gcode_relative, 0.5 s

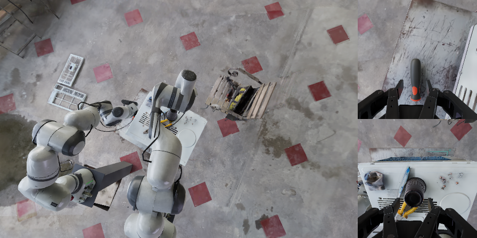R 631 -190 428, -26 11 -96, -18 -98 -7, 65. L 562 157 52, 17 2 -99, 11 -99 0, 54. Camera 427 -285 1432, 15 5 -99, 31 -95 0

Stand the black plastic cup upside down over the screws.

T1 G91 G1 X-2.6 Y1.9 Z-11.7 A0.0 B0.0 C0.0 S52.1
T2 G91 G1 X1.4 Y0.2 Z-11.9
